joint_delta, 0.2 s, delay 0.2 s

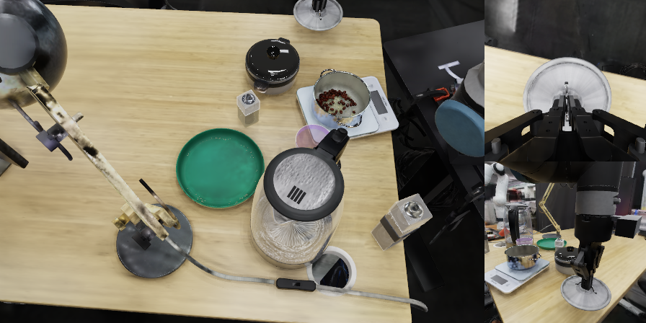R joints -232 -83 123 -131 -90 26, 384 -272 81, 0 0 -100, -98 -22 0, 4. Camera 509 521 789, 4 -45 -89, -100 -7 -1

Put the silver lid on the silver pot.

R534409521572500534496
